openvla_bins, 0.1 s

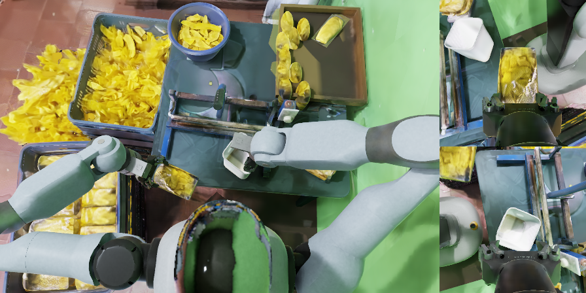R 103 27 1099, -7 9 99, 28 -95 11, 82. L -197 102 1130, 36 27 89, -40 91 -12, 74. Camera 1297, 1 -29 -96

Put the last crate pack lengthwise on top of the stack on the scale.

112 132 126 130 131 141 204 145 113 131 130 129 133 80
